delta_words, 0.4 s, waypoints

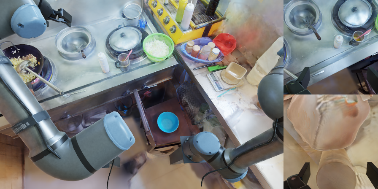R 856 835 478, 0 100 0, -97 0 25, 87. L -344 453 557, 2 89 46, 100 -1 -4, 88. Camera 999, -1 89 46, 100 1 0

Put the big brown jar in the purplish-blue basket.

R right 11 down 59 away 38 tipaway 0 open 1 L right 0
